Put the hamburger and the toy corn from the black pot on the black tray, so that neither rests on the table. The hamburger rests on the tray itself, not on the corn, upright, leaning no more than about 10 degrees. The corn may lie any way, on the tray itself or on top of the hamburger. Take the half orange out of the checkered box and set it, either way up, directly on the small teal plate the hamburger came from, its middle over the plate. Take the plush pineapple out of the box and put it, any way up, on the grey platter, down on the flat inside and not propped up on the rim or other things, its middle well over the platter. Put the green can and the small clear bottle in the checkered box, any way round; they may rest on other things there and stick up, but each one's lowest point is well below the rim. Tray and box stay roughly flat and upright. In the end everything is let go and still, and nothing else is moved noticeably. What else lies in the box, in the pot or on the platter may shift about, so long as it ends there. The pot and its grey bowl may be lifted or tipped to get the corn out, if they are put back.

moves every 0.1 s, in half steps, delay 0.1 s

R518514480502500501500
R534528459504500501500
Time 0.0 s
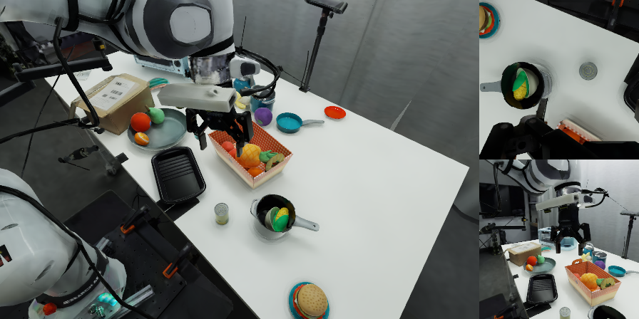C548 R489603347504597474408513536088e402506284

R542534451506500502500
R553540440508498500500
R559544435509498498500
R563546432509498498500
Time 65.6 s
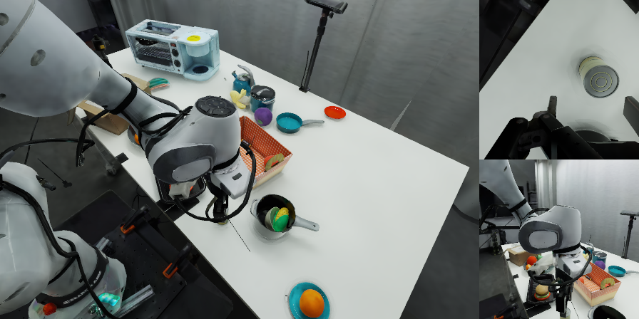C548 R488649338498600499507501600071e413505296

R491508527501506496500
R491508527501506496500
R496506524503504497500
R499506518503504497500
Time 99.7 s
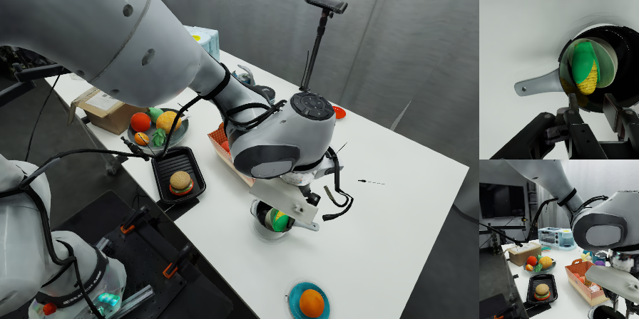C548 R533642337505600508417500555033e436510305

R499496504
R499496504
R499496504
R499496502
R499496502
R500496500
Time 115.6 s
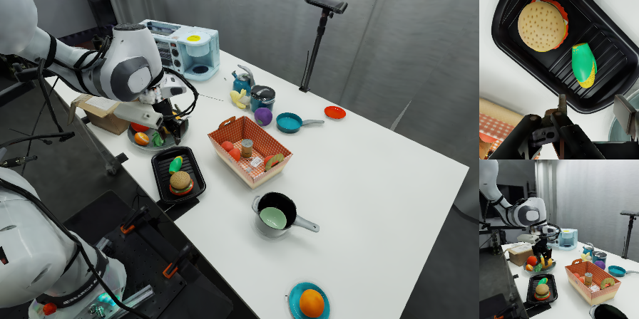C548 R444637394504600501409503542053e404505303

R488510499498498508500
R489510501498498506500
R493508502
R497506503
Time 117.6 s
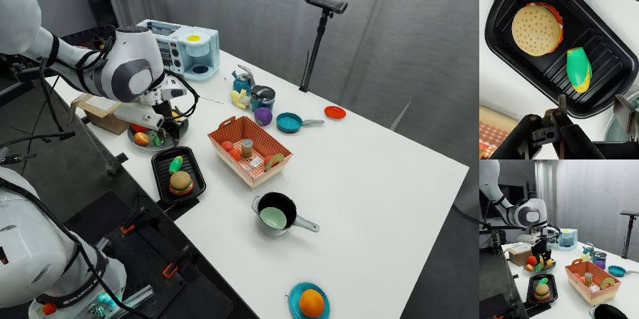C548 R442639394500600500409501541053e404506304

hold
hold
hold
hold
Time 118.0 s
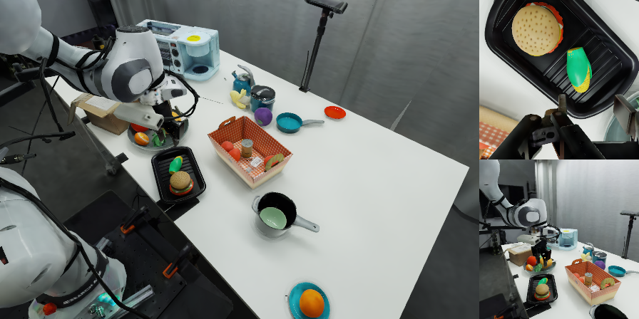C548 R442639394500600500409501541053e404506304

done
